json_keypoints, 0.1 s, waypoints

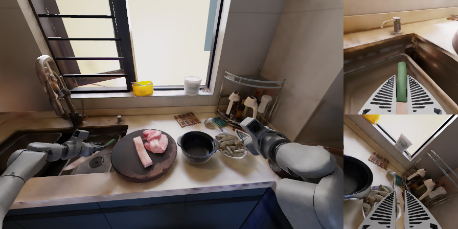R 516 -283 201, 91 -5 -42, 26 -72 64, 20. L 660 431 -48, 73 -32 -60, -40 -92 0, 26. Base. Camera 46 23 580, 84 -1 -54, 0 -100 1
{"right": {"points": [407.3, -277.8, 251.5, 510.7, -268.9, 188.0, 521.2, -297.9, 213.8]}, "left": {"points": [572.7, 469.5, 24.3, 651.2, 410.2, -48.1, 669.6, 452.0, -48.0]}, "base": [0.0, 0.0, 0.000]}

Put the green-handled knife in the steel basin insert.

{"right": {"points": [407.5, -277.5, 252.0, 510.9, -269.1, 188.6, 521.2, -297.7, 213.8]}, "left": {"points": [573.4, 469.9, 18.8, 653.5, 414.7, -53.7, 667.9, 447.2, -53.8]}, "base": [-0.4, -0.3, 0.000]}
